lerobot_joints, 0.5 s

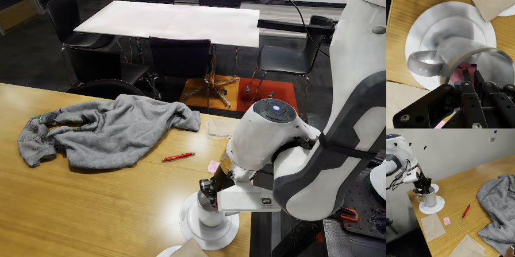R joints 14 29 4 -144 19 187 69, 484 129 115, 23 8 -97, 92 31 24, 9. Camera 477 406 696, 16 -67 -73, -97 -23 -1
{"j1.pos": 14.0, "j2.pos": 28.8, "j3.pos": 4.0, "j4.pos": -144.1, "j5.pos": 18.7, "j6.pos": 186.8, "j7.pos": 68.6, "grip.pos": 11}

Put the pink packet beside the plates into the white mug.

{"j1.pos": 12.2, "j2.pos": 29.9, "j3.pos": 5.7, "j4.pos": -142.2, "j5.pos": 19.1, "j6.pos": 188.2, "j7.pos": 66.1, "grip.pos": 0}
